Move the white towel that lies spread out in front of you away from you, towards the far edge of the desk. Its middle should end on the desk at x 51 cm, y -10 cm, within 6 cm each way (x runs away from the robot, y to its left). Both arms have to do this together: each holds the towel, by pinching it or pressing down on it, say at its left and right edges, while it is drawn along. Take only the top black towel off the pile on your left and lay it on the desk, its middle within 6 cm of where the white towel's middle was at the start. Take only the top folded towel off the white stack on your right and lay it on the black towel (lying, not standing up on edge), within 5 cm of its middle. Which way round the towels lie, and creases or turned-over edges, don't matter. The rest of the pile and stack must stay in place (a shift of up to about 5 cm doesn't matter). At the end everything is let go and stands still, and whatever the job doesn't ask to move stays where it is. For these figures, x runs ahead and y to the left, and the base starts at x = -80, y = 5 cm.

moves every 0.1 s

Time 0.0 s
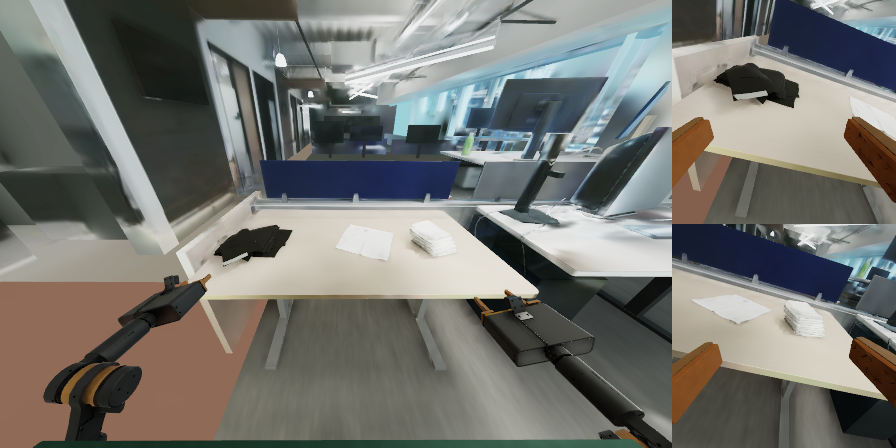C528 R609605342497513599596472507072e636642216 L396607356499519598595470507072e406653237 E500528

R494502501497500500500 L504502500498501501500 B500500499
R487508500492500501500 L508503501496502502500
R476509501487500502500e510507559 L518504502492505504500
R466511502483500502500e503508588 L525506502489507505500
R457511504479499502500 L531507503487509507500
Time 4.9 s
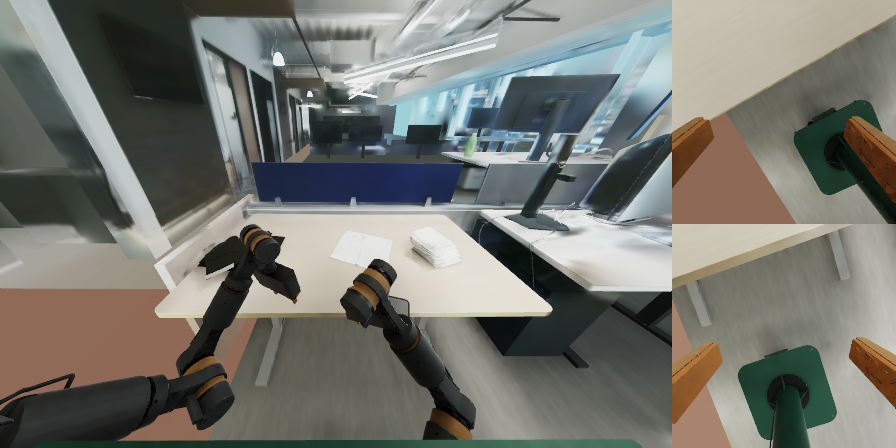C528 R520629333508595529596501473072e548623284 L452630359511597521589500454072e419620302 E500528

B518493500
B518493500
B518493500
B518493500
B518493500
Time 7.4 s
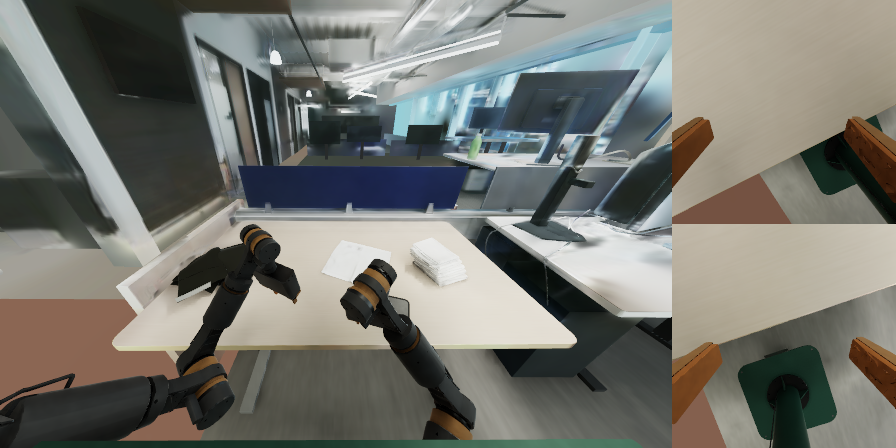C528 R528630335508595529596501473072e556624285 L460631361511597521589500454072e427622304 E500528

B518493500
B518492500
B519492500
B519492500
B519493500
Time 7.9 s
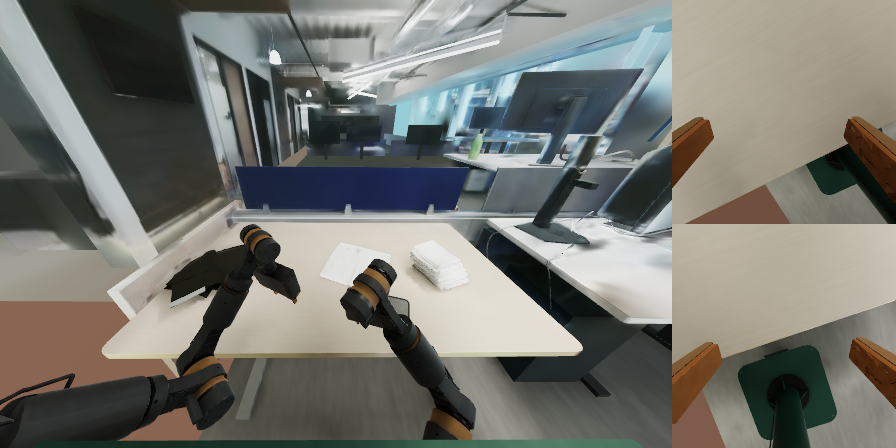C528 R530623336508595529596501472072e558618286 L462625362511597521588500453072e429615305 E500528

B518493500
B518493500
B518493500
B518493500
B518493500
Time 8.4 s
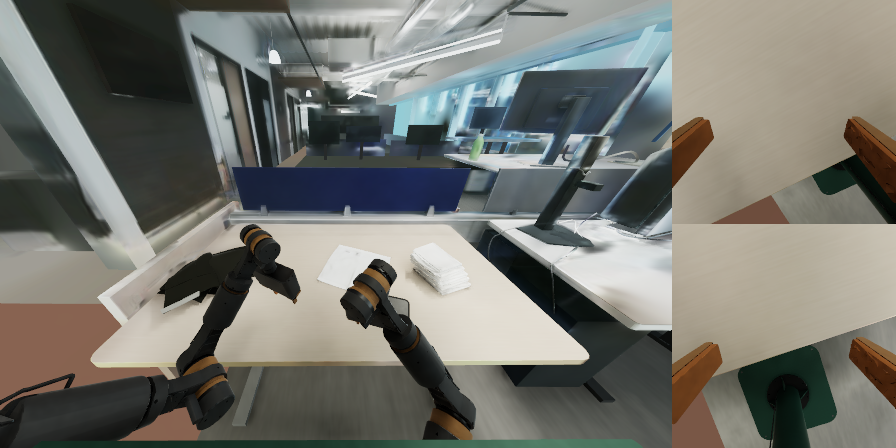C527 R528624331508595529596501472072e556619281 L460626358511597521588500453072e426616301 E500528

B518493500
B518493500
B518492500
B518492500
B518492500
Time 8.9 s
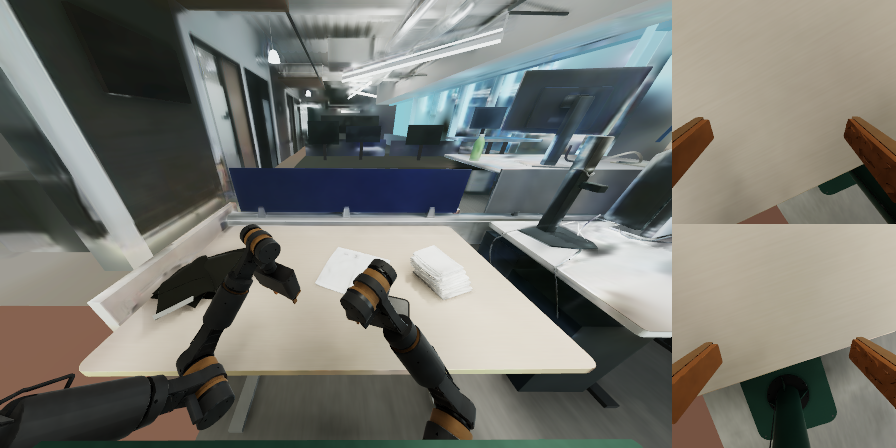C529 R527628335508595529596501472072e556623285 L459630361511597521588500453072e426620304 E500528

B518493500
B518493500
B518493500
B518493500
B519493500
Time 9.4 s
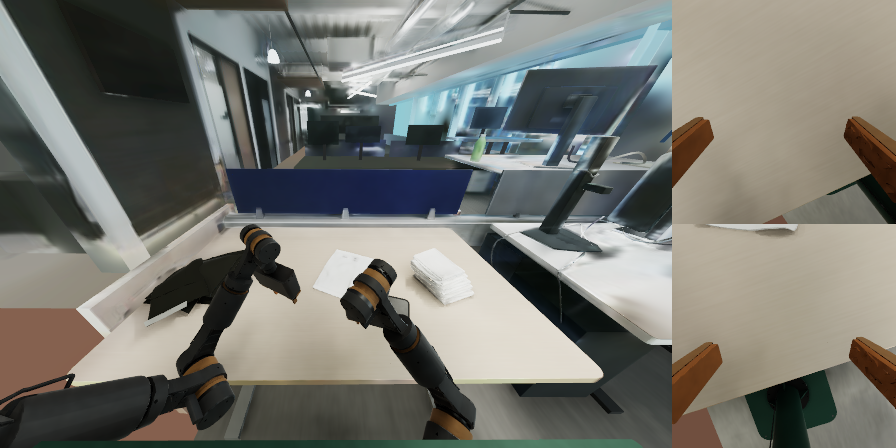C528 R523625335507595529596501474072e552619285 L455626360510597521589500455072e423616303 E500528

B519493500
B519493500
B518492500
B518492500
B518492500
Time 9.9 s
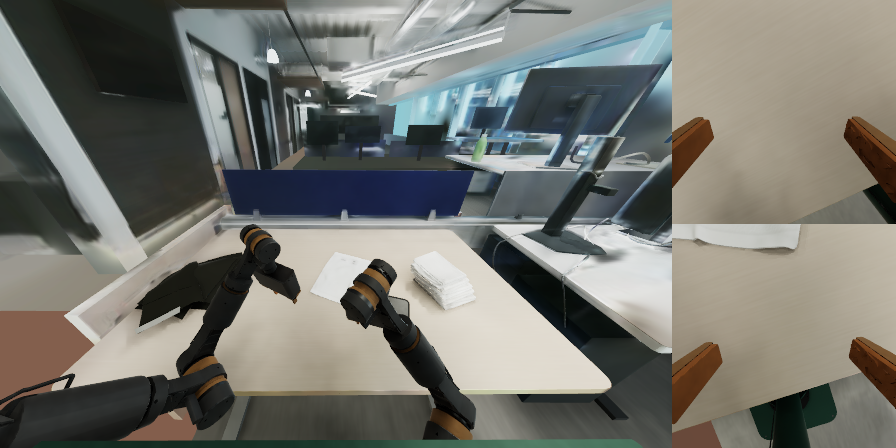C528 R525628336508595529596501472072e553622287 L457629362511597521588500453072e424620306 E500528

B518493500
B518493500
B518493500
B518493500
B518493500
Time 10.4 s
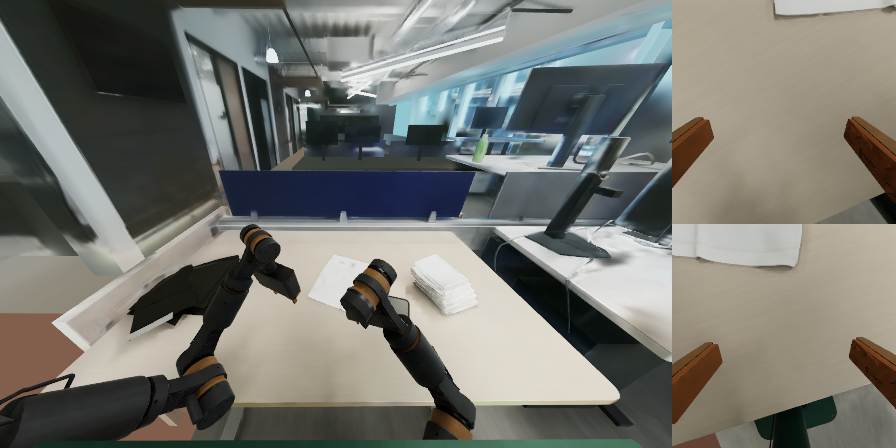C528 R528628334508595529596501473072e556622284 L460629360511597521589500454072e427620303 E500528

B518493500
B518493500
B518492500
B518492500
B518492500
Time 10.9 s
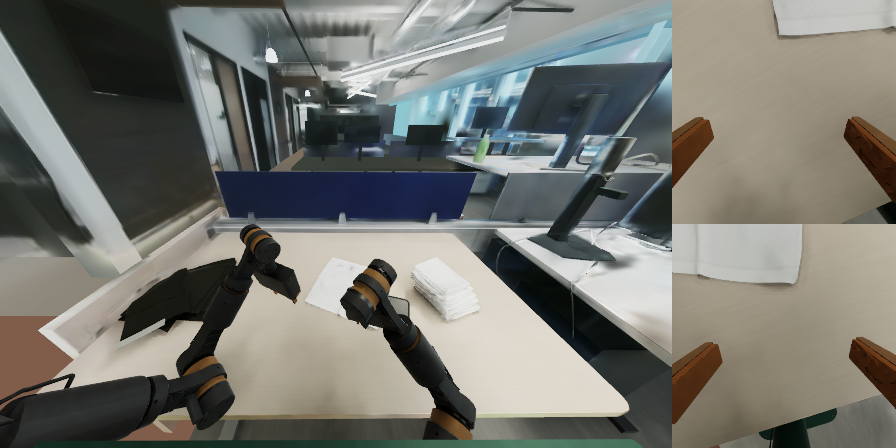C528 R528628334508595529596501472072e556623284 L460630360511597521588500453072e426620303 E500528

B518493500
B518493500
B518493500
B519493500
B519493500
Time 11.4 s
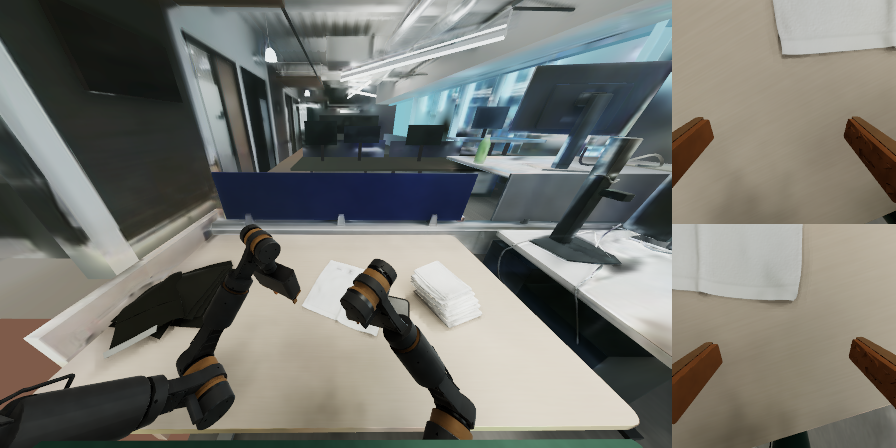C528 R527628336508595529596501472072e555622286 L459629361511597521588500453072e426619305 E500528

B519493500
B518492500
B518492500
B518492500
B518493500
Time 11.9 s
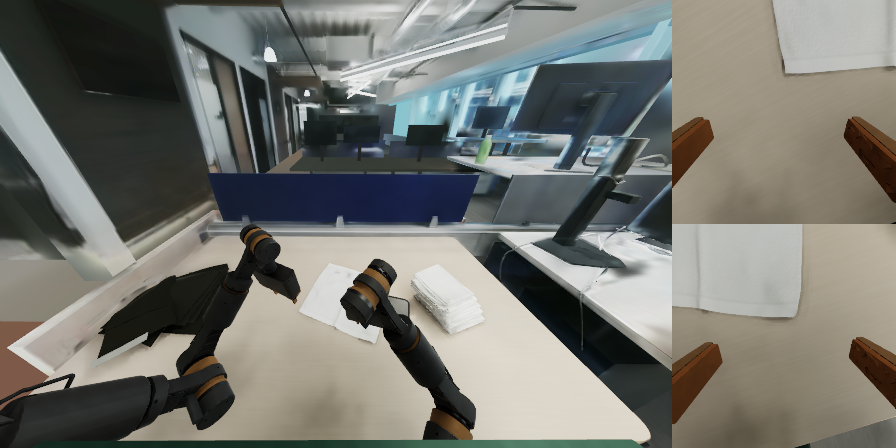C528 R527629335508595529596501472072e556623285 L459630361511597521588500453072e426620304 E500528

B518493500
B518493500
B518493500
B518493500
B518493500
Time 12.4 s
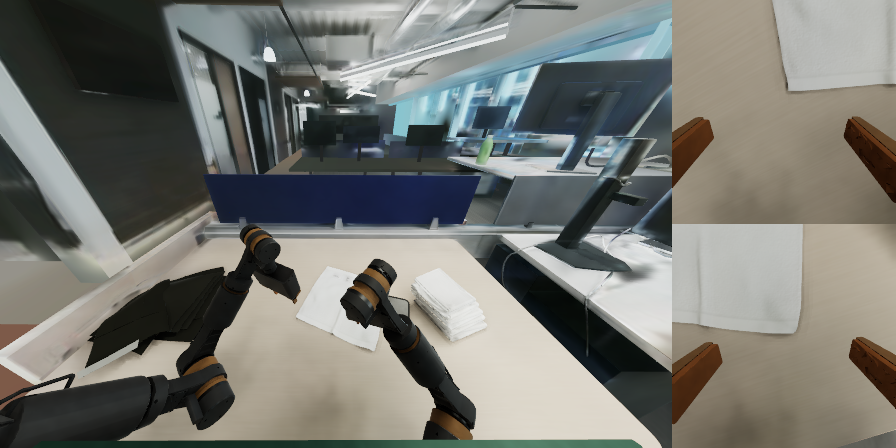C528 R525628334507595529596501473072e554622284 L457629359511597521589500454072e425619302 E500528

B518493500
B518492500
B518492500
B518492500
B519493500
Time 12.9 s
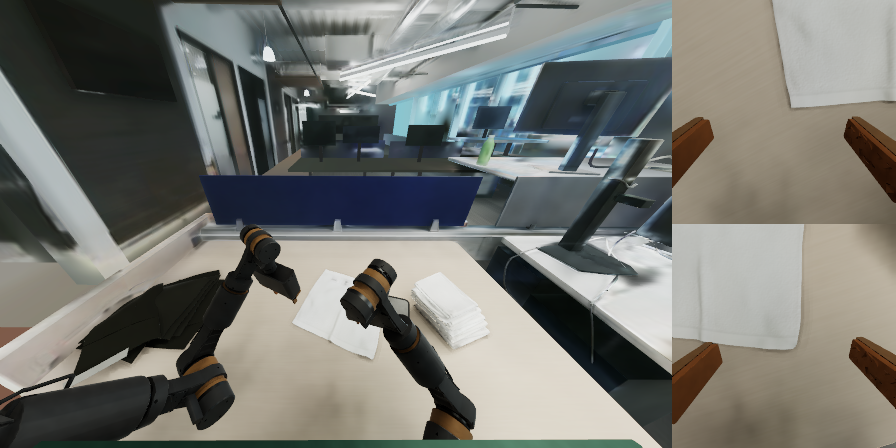C528 R523632334508595529596501472072e551627284 L455634360511597521588500453072e421624304 E500528

B519493500
B519493500
B518493500
B518493500
B518493500
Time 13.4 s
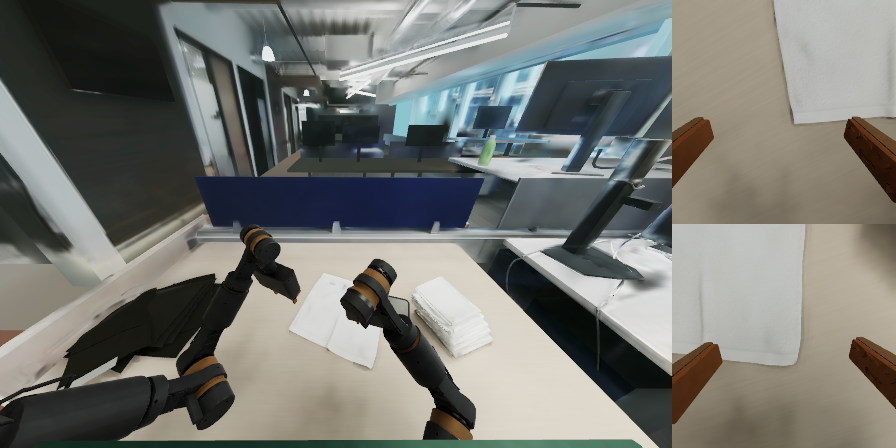C528 R526629334508595529596501472072e555624284 L458631359511597521589500454072e425621303 E500528

B518493500
B518492500
B518492500
B518492500
B518493500
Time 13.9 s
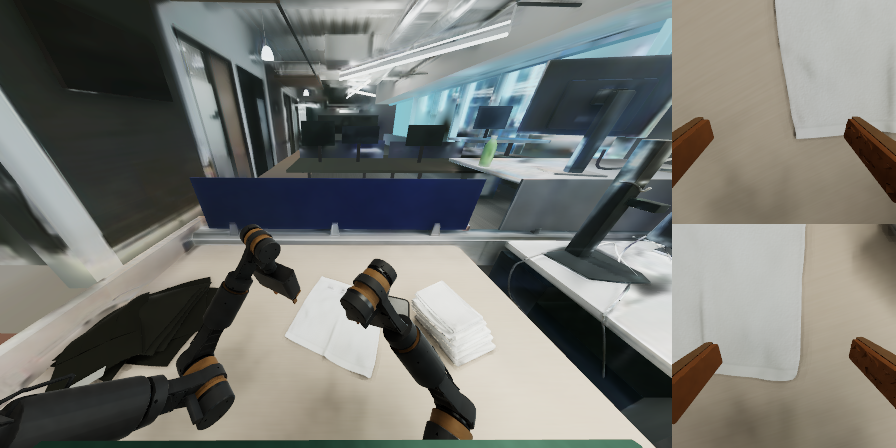C529 R528626331508595529596501472072e555620281 L460627357511597521588500453072e426618301 E500528

B514495500
B509496500
B504497500
hold
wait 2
R500504497 L500504499
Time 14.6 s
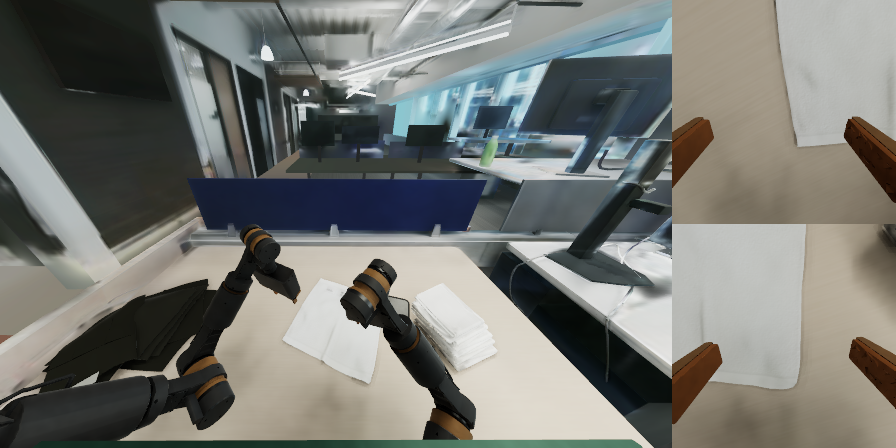C528 R528626335508595529596500472072e557621285 L460627362511597521588500453072e427618305 E500528

R500509495 L501508498
R501517491500500500490 L501517495500500500491
R503524488500500500490 L502525492500500500491
R503529485500500500487 L502530490500500500487
R503533483500500500490 L503533490500500500490
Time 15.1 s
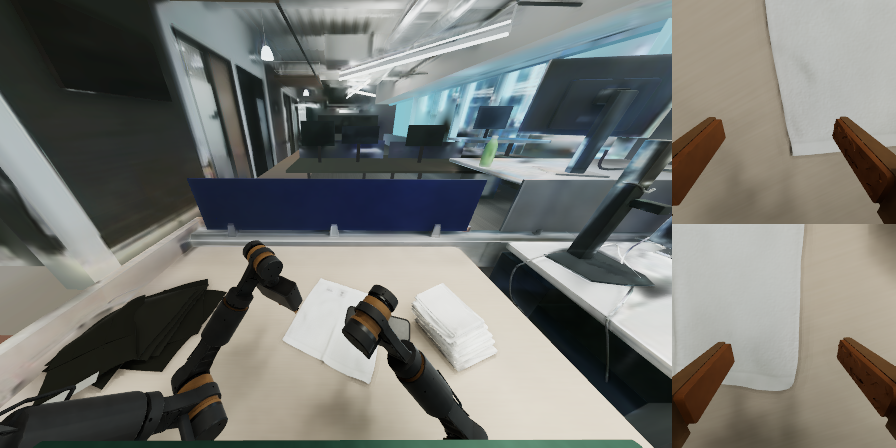C528 R529637330508595529596501473056e560628277 L462638359512597522588500452057e425624299 E500528

R503531484499500500489 L502531490499500500488
R503528485499500500492 L502528490499500500492
R502519489500500500494 L502520494500500500494
R502513493 L501514496
R501507497 L500506498
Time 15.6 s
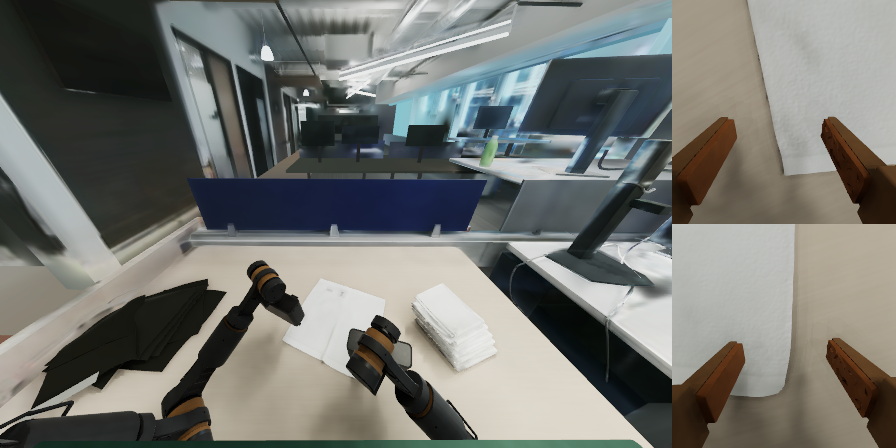C528 R530648324507595529596501473046e566635269 L463648355512597522588500452046e423631292 E500528

L500502499
L500500500
hold
R500502500 L499503500
R500504501 L500505500
R500509502 L500508500
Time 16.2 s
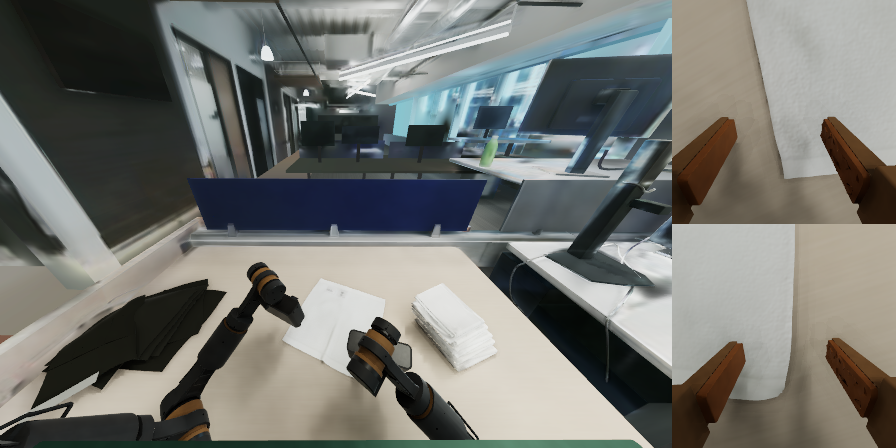C528 R530649325507595529596501473045e567635268 L463650355512597522588500453046e422632291 E500528

R501513503 L499511501
R501514503 L499513500
R501513503 L499513500
R501510503 L500510500
R501507502 L500506500
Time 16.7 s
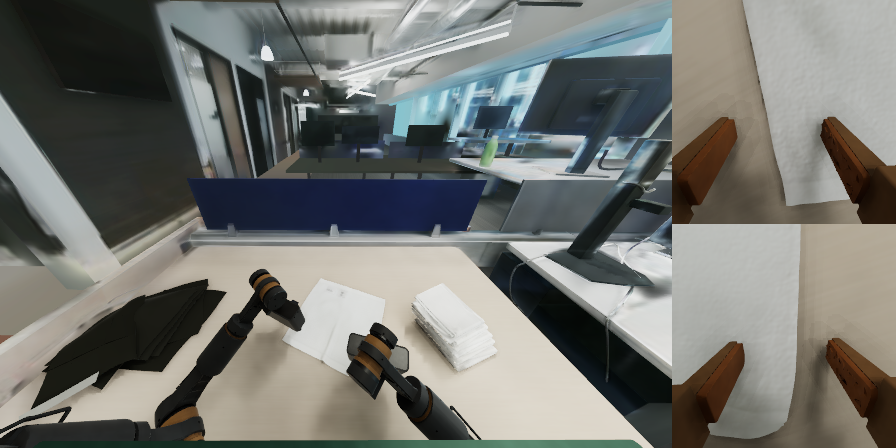C528 R530655326507595530596501473045e569637267 L463655356512597522588500453046e421633289 E500528

R500504501499500499460 L500503500500500500460
R500501500499500499460 L499501500500500500460
R500500500500500500464 L499501500500500500464
R501500499500500500475 L500501500500500500475
R501500499500500500486 L500500500500500500486
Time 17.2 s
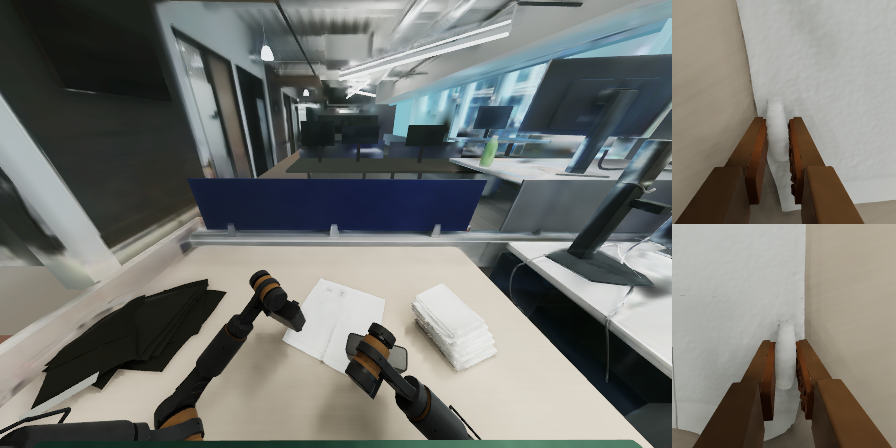C528 R529656327507595530596501473009e569637267 L464656356513597522588499453010e421634289 E500528

R500500500500500500491 L499500500500500501491
R500500500500500500491 L499500500500500500491
R500500500500500500491 L500500500500500500491
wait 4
R501498504 L500499502
R501497507500499500491 L500497504500499500491
R503495516501497500491 L500495509500497500491
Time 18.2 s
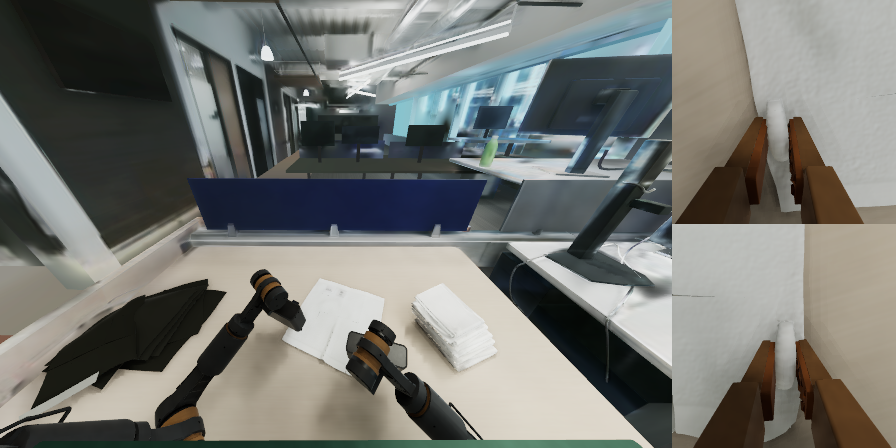C528 R530655328507595529597501474009e570636269 L463656357512597522589500454010e421633290 E500528

R504493524501495500491 L500493514500495500491
R505494535501494500491 L500493520501494499491
R506495542502493499491 L500494525502493499491
R507497545503493499491 L500497527503492499491
R507499549504493500491 L500498528503492499491
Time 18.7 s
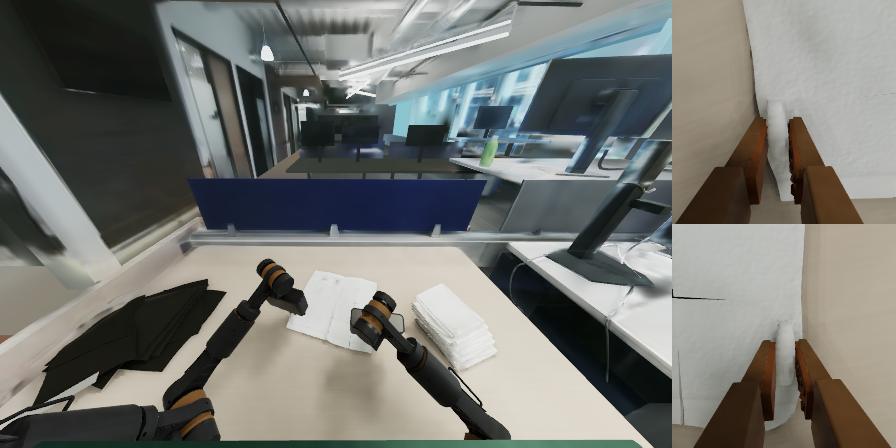C528 R532653349503594533599501487009e574632282 L463654369510596526594500466010e423628295 E500528

R507500549504492500491 L500499527503492499491
R508500551503492499491 L501499529504492499491
R507500550503492499491 L502500529504492499491
R507499551504493500491 L501499529503491499491
R507499551504493500491e507484522 L502499529503492499491
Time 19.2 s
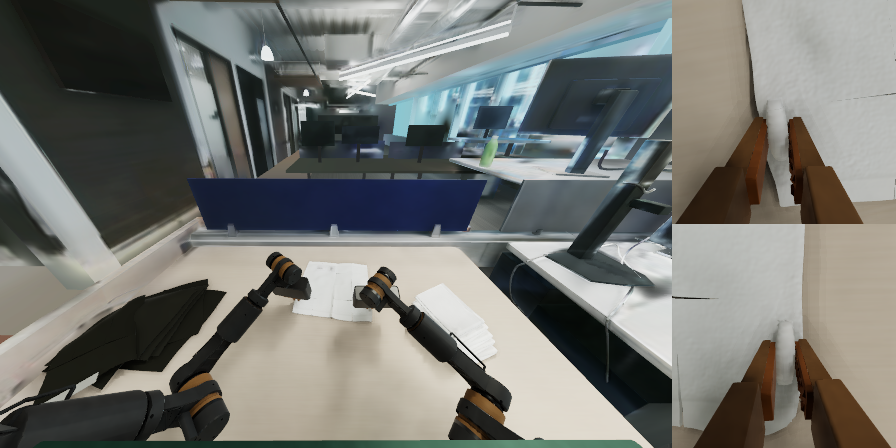C528 R534653373498592539600501501009e580625295 L463654383507594533598500480010e425624300 E500528

R507499551504492500491 L503499529504492500491
R505500547503493500491 L502500528504493500491
R504500543503495500491 L502500527503494499491
R503501539503496500491 L500502527503496500491
R502503533503498500492 L499503526503498500491
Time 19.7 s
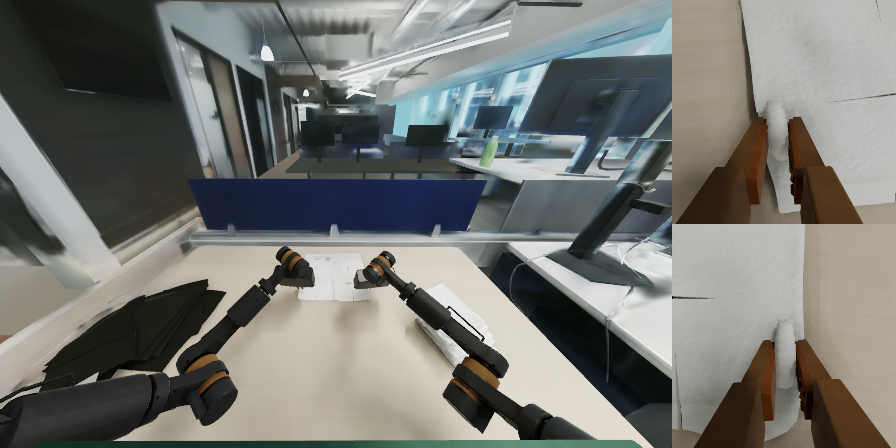C528 R536654398493589544599501514009e582616305 L464654398504592540600500492009e428616306 E500528

R500504525 L498503521
R499504519502500500492 L498503517501500500491
R500501513 L499501512
R500501508 L499501508
R500501504 L499501504
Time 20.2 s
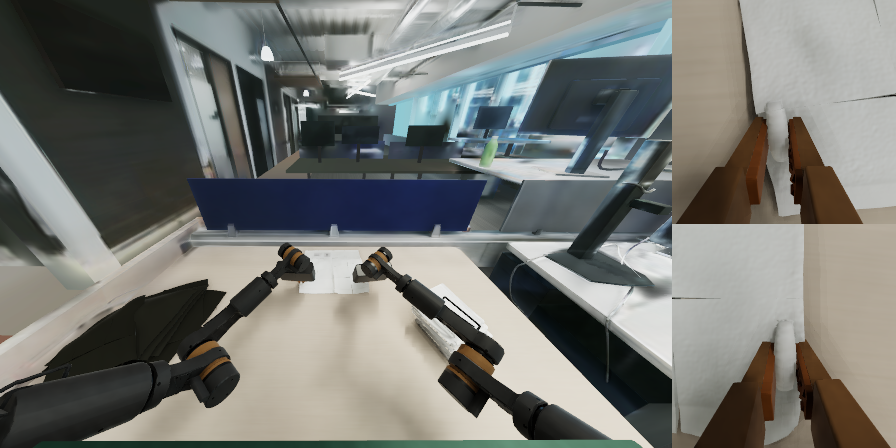C528 R536654408492588547599501514009e581610309 L464654407504591542600499493009e427611310 E500528

hold
hold
hold
hold
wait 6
R500500500500500500505 L500501500501500500506
